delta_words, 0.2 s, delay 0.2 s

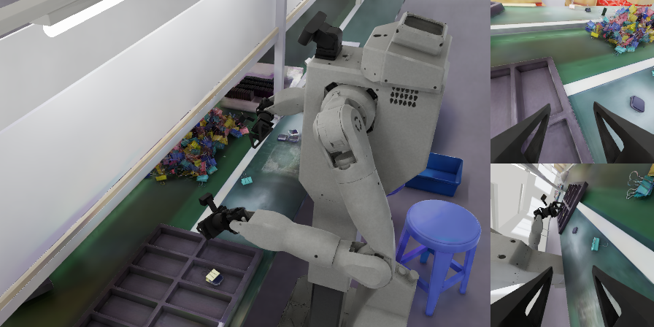R 53 1175 1876, -22 31 -92, -40 84 38, 64. L -135 1210 1401, -55 59 59, 68 -9 72, 69. Camera 1304, 0 56 83, 100 0 0

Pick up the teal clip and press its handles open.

R right 0 open 1 L left 3 up 18 away 123 tipaway 5 cw 6 tipleft 3 open 1
